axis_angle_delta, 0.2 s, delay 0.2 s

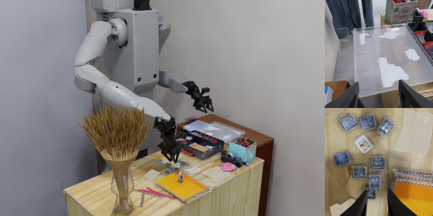R 651 -264 69, -4 26 -96, 99 14 0, 25. L 410 249 123, 89 -13 -44, -14 -99 1, 51. Base. Camera 1763 -1297 884, -71 62 -34, 66 75 0

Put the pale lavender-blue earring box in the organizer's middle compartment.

right position: 0.0 -0.2 -1.0; gripper: 2.6
left position: 0.0 0.0 0.0; rotation: -0.05 -0.57 0.82 0.1; gripper: 5.0
base: 0.0 0.0 0.0
